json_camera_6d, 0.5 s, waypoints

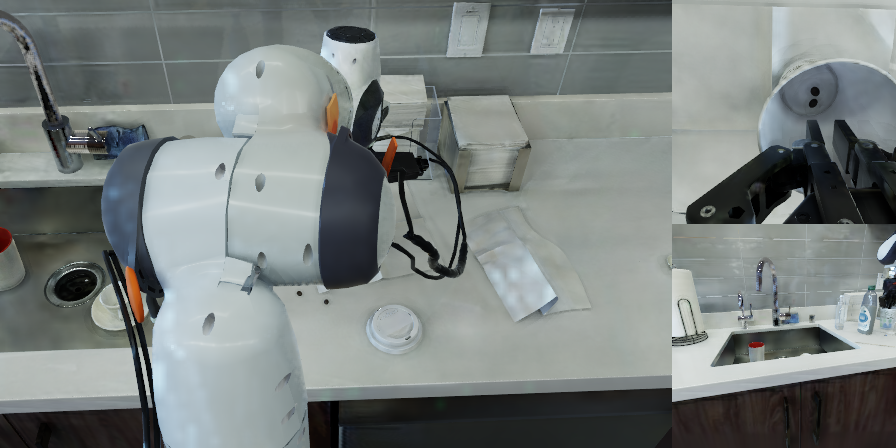R 20 -18 1096, 0 70 72, -96 19 -19, 16. Camera 862, 0 -70 -72
{"arm": {"position": [0.020, -0.018, 1.096], "rotation": [0.268, 0.690, -0.673, -0.963, 0.189, -0.190], "gripper": 0.016}}

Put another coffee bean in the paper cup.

{"arm": {"position": [0.016, -0.060, 1.037], "rotation": [0.252, 0.694, -0.674, -0.968, 0.178, -0.178], "gripper": 0.017}}
